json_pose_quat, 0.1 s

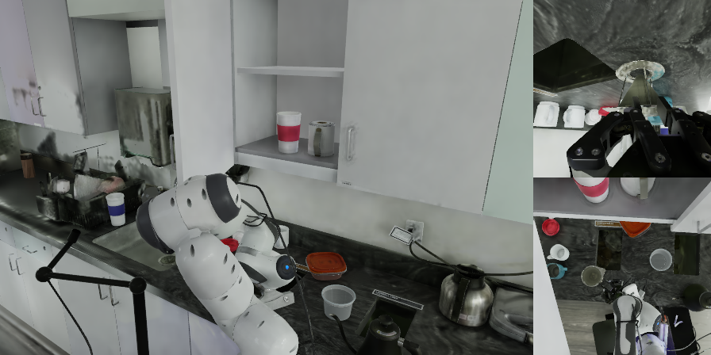R 399 162 89, 54 54 -64, -71 71 -1, 28. Camera -708 -267 887, 90 30 -31, 31 -95 0
{"arm": {"position": [0.399, 0.162, 0.089], "rotation": [0.391, -0.348, 0.837, 0.159], "gripper": 0.028}}

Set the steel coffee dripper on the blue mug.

{"arm": {"position": [0.388, 0.160, 0.081], "rotation": [0.386, -0.361, 0.835, 0.150]}}
